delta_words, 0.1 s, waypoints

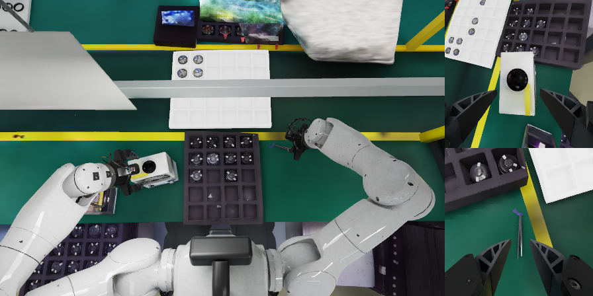R 303 1033 252, -21 97 9, 29 -3 96, 34. L -292 876 123, 28 93 25, 25 18 -95, 89. Camera 1113, 0 97 23, 100 0 0

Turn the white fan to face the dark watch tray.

R down 3 near 1 tipnear 1 ccw 1 tipleft 1 close 1 L right 6 away 2 tipaway 0 open 1
